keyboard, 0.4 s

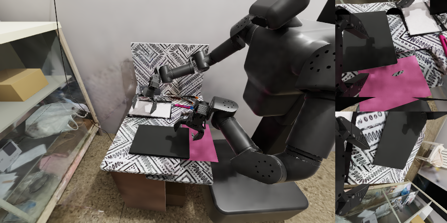R -174 594 723, -30 71 -64, -91 -42 -4, 108. L 93 621 556, -32 93 18, 90 36 -26, 108. Camera 734, 0 62 78, 100 0 0

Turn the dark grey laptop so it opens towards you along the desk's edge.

R> a2 f12 s7 i15 q6 l1
